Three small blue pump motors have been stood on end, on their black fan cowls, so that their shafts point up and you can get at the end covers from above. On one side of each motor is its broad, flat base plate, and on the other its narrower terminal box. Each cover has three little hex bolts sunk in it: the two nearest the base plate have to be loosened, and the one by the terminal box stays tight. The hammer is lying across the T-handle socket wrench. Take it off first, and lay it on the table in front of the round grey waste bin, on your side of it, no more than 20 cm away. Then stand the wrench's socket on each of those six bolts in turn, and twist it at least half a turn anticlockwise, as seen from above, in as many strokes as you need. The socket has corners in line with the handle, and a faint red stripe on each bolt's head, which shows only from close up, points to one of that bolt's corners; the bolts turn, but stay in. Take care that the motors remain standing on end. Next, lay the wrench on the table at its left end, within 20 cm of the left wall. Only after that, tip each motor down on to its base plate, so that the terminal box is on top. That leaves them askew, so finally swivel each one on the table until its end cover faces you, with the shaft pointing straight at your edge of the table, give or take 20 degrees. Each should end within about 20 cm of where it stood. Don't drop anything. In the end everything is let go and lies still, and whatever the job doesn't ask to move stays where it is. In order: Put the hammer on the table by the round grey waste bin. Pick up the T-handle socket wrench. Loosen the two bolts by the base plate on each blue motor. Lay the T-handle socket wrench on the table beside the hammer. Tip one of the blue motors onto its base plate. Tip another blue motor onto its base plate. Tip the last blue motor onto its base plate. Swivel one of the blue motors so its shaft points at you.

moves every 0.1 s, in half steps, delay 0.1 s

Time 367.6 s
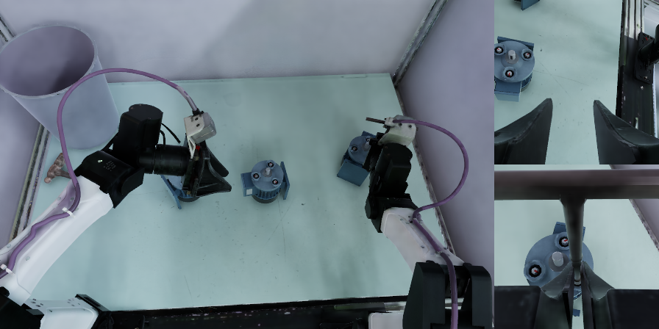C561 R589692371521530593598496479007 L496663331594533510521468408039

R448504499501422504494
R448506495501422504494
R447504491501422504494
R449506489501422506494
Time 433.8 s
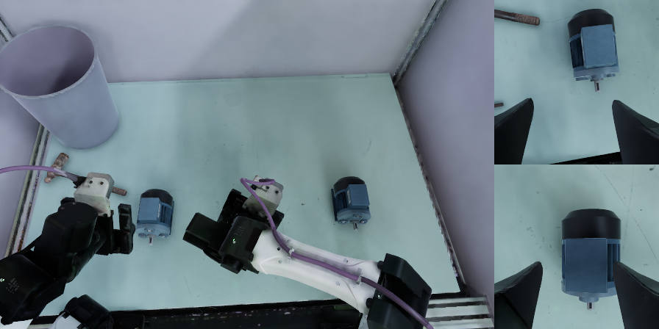C561 R507696324523563574590516459069 L435680314509565575599500488075

R514494500506500485500
R512494500506500487500
R512496500506500487500
R512496500506500487500
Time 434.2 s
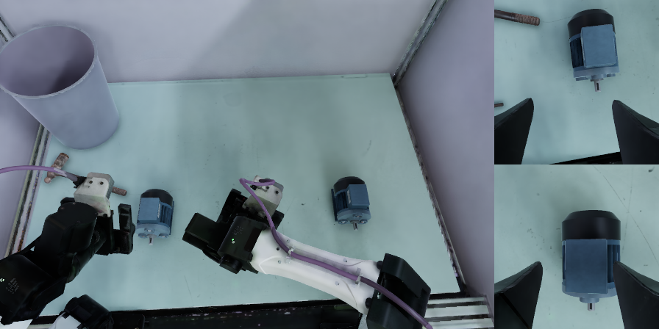C561 R507695324524562575590515459069 L435680314509565575599500488075

R508498501503500490500
R506498501
hold
hold
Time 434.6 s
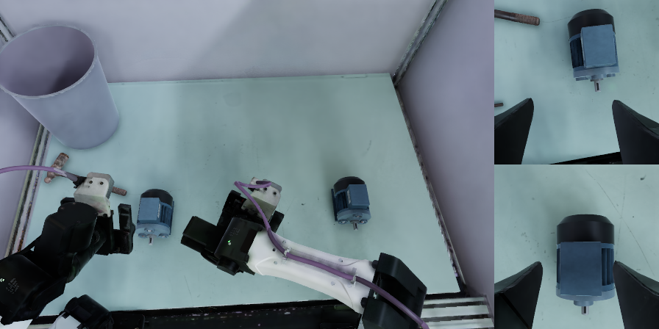C561 R508695324527559576590511459069 L435680314509565575599500488075

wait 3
R502512502497502496500
R503522504495502491500
R503524504495502491500
R506528503493502489500
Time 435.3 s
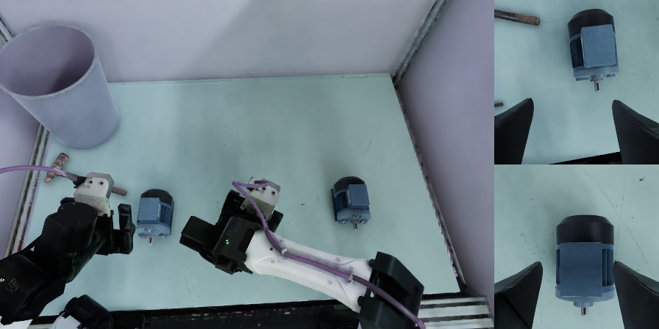C561 R508697324529559575591508459069 L435680314509565575599500488075

R506526501495500491500
R504524501495500491500
R504518501497500494500
R504520501497502494500
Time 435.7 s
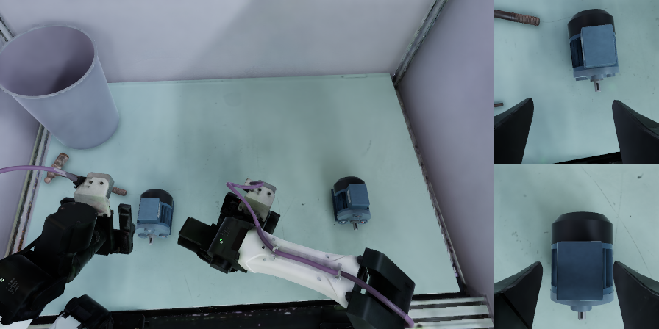C561 R508700324531559574591505458069 L435680314509565575599500488075

R504520501497500494500
R504524501495500491500
R504522501495500491500
R504516501497500494500
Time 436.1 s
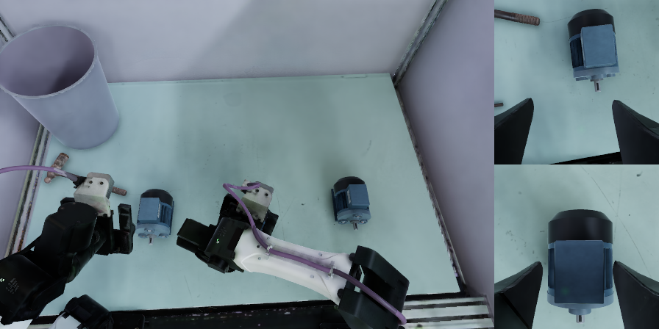C561 R508702324533560573591501458069 L435680314509565575599500488075

R504510499
R504504499498500498495
R504502501498500498495
R506502501498502498490
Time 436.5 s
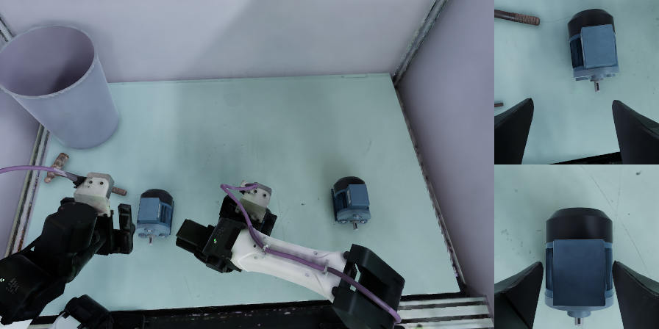C561 R508703324533560573591500458065 L435680314509565575599500488075

R506502501498502498490
R504504501498500498490
R504504501498500500490
R504504501500500500490
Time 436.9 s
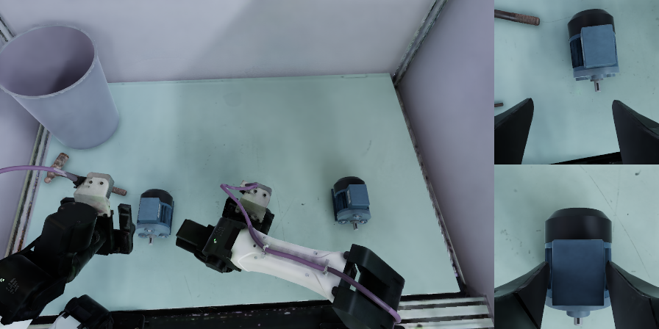C561 R508703324534560573591500458052 L435680314509565575599500488075

R504504501500500500490
R502504500500500500490
R502504500500500500490
R502504500500500500490
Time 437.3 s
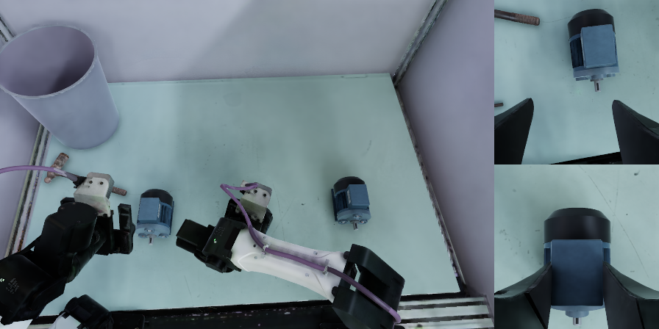C561 R508703324534560573591499458044 L435680314509565575599500488075

R502504500500500500495
R504504501500500500495
R504504501498500500495
R504504501500500500505
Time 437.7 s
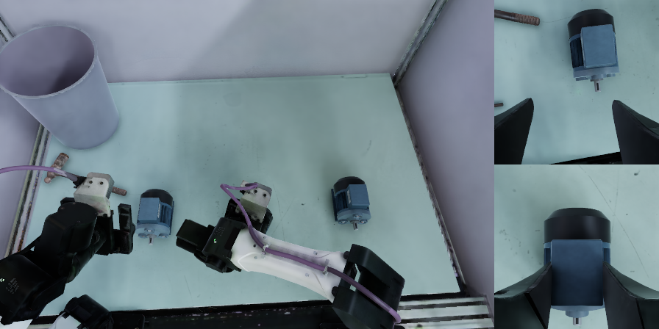C561 R508703324534560573591499458044 L435680314509565575599500488075

R504504501
R502504498
R502504498
R502504498
R502504498
R503504496
R506502501498488502500
R508500503497476506500
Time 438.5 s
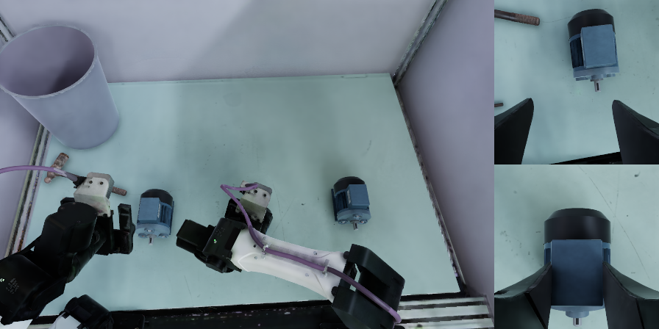C561 R509703324533559574591500459044 L435680314509565576599500488075

R507500507497464504500
R500500512496460503500
R492500515496456501500
R486500516496454503500
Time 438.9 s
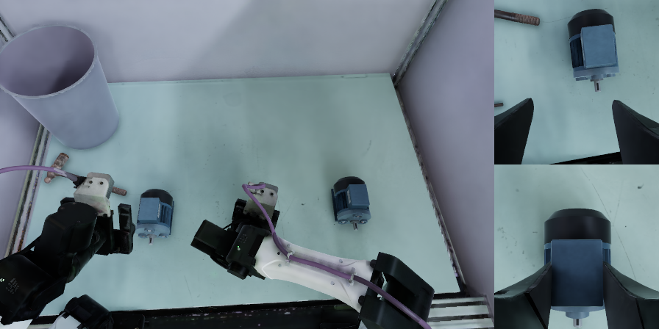C561 R512703325522558579596500473044 L435680314509565576599500488075

R482500516496450503500
R480500516496450501500
R478500515496448501500
R476500515496446501500
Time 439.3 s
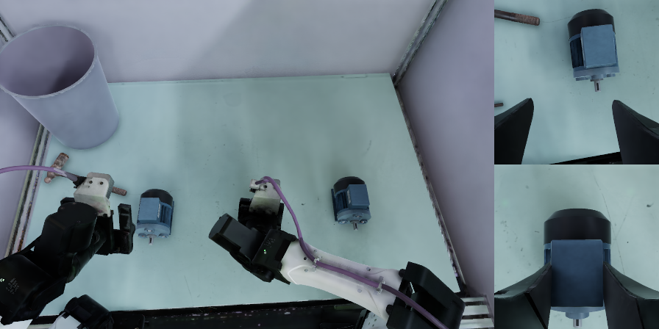C561 R513703328507558581600500491044 L435680314509565576599500488075

R475500509496456501500
R473500503496468501500
R472500496496478501532
R474500495496484503532
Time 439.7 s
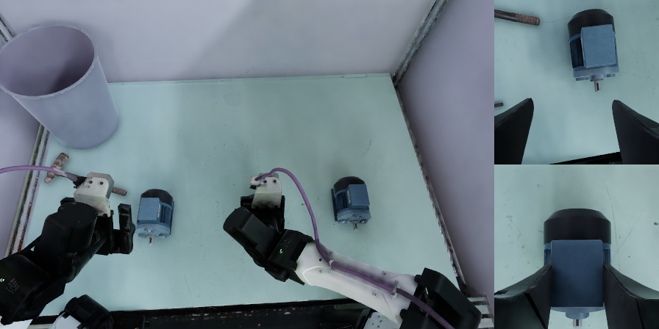C561 R513704330497558581600498505049 L435680314509565576599500488075

R476498495495488505526
R476496497497490508500
R480494499499492508500
R484494500501496506500
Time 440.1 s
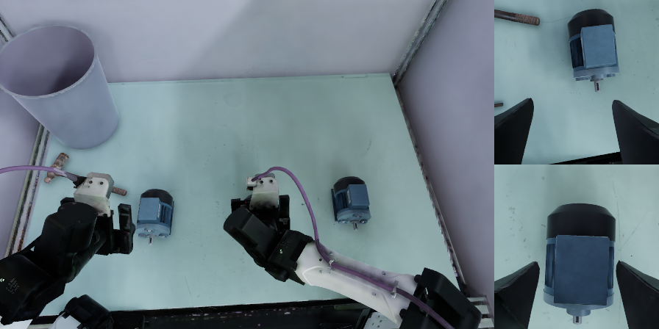C561 R512704329493560579600499509075 L435680314509565576599500488075

R490494501
R504456499505500511500
R515418494508500515500
R541394483504496515500
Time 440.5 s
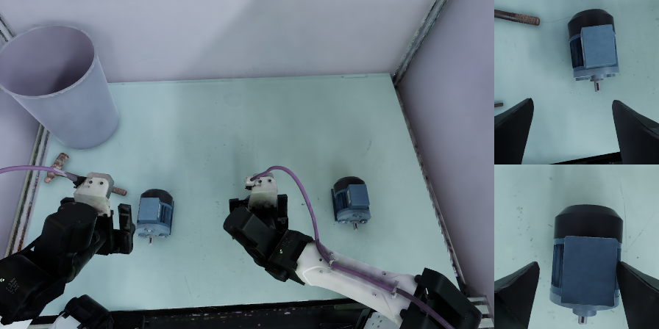C561 R511702328490559580599502511075 L435680314509565576599500488075

R566384474499494510500
R583412465490490497500
R585440455481488487500
R579470448476484481500
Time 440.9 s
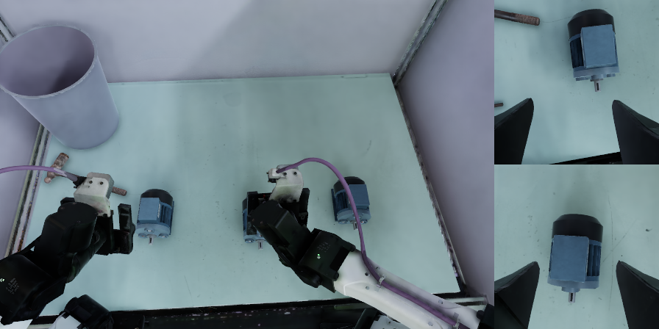C561 R520686325483557580599509514075 L435680314509565576599500488075

R560488457478486481500
R554490461482488484500
R543488463484490486500
R541482465487490490500
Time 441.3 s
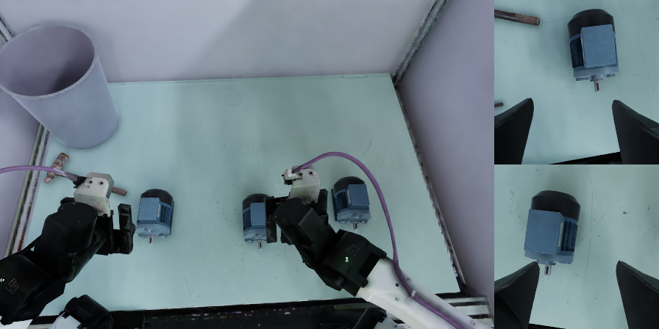C561 R529686320484566573598503519075 L435680314509565576599500488075

R538476471489492492500
R534476474493494495500
R527478479493496495500
R523480481495496495500
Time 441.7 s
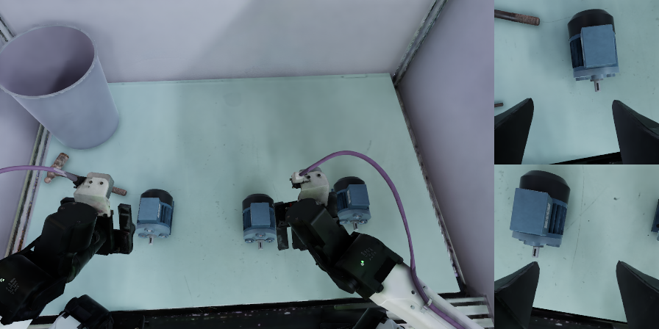C561 R533684316483569570598501522075 L435680314509565576599500488075

R522480485494498497500
R522480485494498497500
R522478485
R516478488
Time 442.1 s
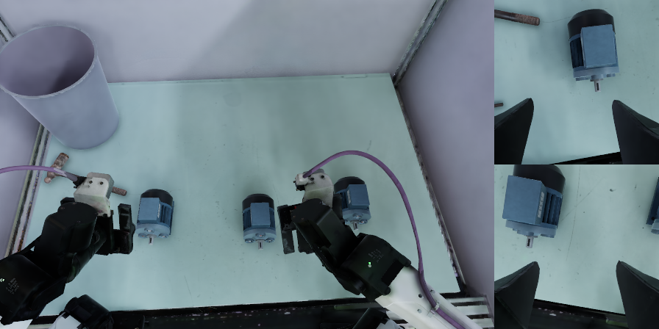C561 R535684315484572568597500523075 L435680314509565576599500488075

R511480491
R508480497
R506480499
R506480499
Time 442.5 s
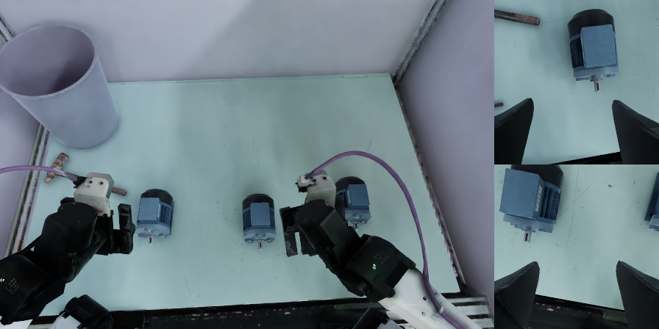C561 R536684314483573567597500524075 L435680314509565576599500488075

R504482501
R504492499
R504498499
hold
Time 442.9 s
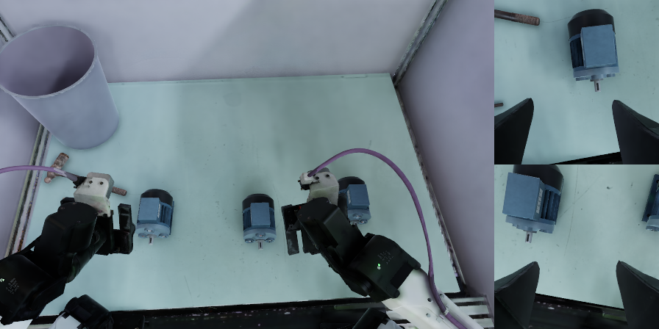C561 R537682313483572567597500524075 L435680314509565576599500488075

hold
hold
hold
hold
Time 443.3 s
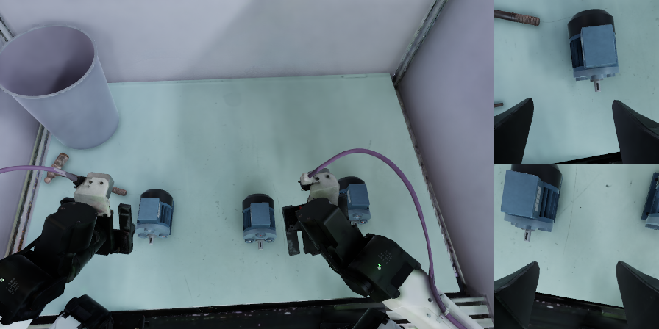C561 R537682313484572567597500524075 L435680314509565576599500488075

hold
hold
hold
hold
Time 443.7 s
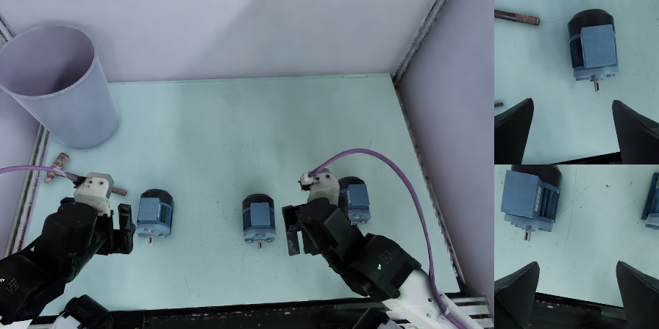C561 R537682313484572567597500524075 L435680314509565576599500488075

hold
hold
hold
hold
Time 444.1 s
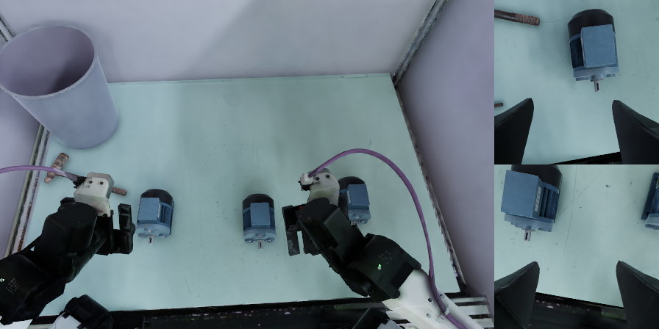C561 R537682313484572567597500524075 L435680314509565576599500488075

hold
hold
hold
hold
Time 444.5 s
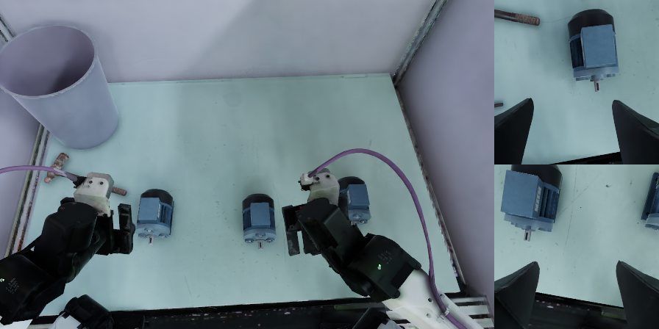C561 R537682313484572567597500524075 L435680314509565576599500488075

done
